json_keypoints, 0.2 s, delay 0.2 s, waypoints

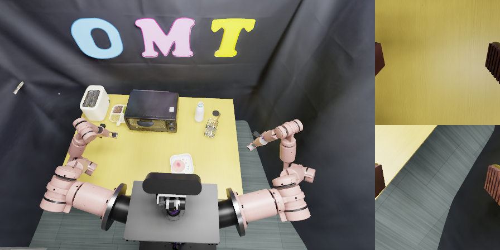R 393 -435 212, 31 3 -95, 63 -76 18, 81. L 394 437 214, 29 -2 -96, 0 -100 2, 81. Camera -145 -34 1276, 52 0 -85, 3 -100 2
{"right": {"points": [355.9, -438.8, 326.1, 361.3, -396.9, 202.9, 425.0, -473.6, 221.3]}, "left": {"points": [359.2, 439.0, 328.7, 394.1, 386.4, 214.7, 394.2, 487.8, 213.1]}}

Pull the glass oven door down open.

{"left": {"points": [366.0, 403.4, 325.9, 397.5, 359.0, 208.4, 415.4, 454.5, 217.6]}}
